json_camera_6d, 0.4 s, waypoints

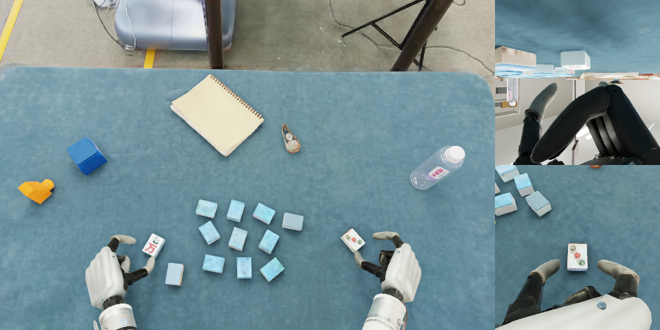R 268 184 821, -43 -21 88, 79 -56 25, 51, tips 19 94 125, 12 138 139, -7 84 84, -21 83 75, -38 86 70. L -235 191 806, 58 -48 66, -76 -61 23, 51, tips 23 86 129, 38 132 142, 37 80 84, 47 79 68, 61 80 57. Camera 872, 2 -38 -92
{"right": {"position": [0.268, 0.184, 0.821], "rotation": [-0.441, -0.798, -0.411, 0.786, -0.564, 0.251], "gripper": 0.051, "thumb": [0.019, 0.094, 0.125], "index": [0.012, 0.138, 0.139], "middle": [-0.007, 0.084, 0.084], "ring": [-0.021, 0.083, 0.075], "little": [-0.038, 0.086, 0.070]}, "left": {"position": [-0.235, 0.191, 0.806], "rotation": [-0.295, 0.637, 0.712, -0.762, -0.607, 0.226], "gripper": 0.051, "thumb": [0.023, 0.086, 0.129], "index": [0.038, 0.132, 0.142], "middle": [0.037, 0.080, 0.084], "ring": [0.047, 0.079, 0.068], "little": [0.061, 0.080, 0.057]}}

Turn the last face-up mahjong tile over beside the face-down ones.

{"right": {"position": [0.263, 0.185, 0.840], "rotation": [-0.440, -0.797, -0.413, 0.787, -0.564, 0.249], "gripper": 0.058, "thumb": [0.019, 0.094, 0.125], "index": [0.012, 0.138, 0.139], "middle": [-0.007, 0.084, 0.084], "ring": [-0.021, 0.083, 0.075], "little": [-0.038, 0.086, 0.070]}, "left": {"position": [-0.229, 0.192, 0.825], "rotation": [-0.297, 0.637, 0.711, -0.761, -0.608, 0.226], "gripper": 0.059, "thumb": [0.023, 0.086, 0.129], "index": [0.039, 0.131, 0.142], "middle": [0.037, 0.080, 0.084], "ring": [0.047, 0.079, 0.068], "little": [0.061, 0.080, 0.057]}}
